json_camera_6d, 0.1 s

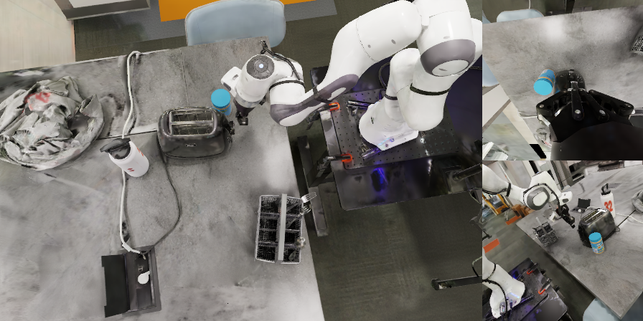R -7 -156 1299, -17 24 96, 6 97 -24, 0. Camera 1423, 0 -26 -97
{"arm": {"position": [-0.007, -0.156, 1.299], "rotation": [0.985, -0.014, 0.174, 0.055, 0.970, -0.238], "gripper": 0.000}}

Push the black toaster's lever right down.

{"arm": {"position": [-0.021, -0.145, 1.304], "rotation": [0.985, -0.003, 0.173, 0.046, 0.968, -0.246], "gripper": 0.000}}
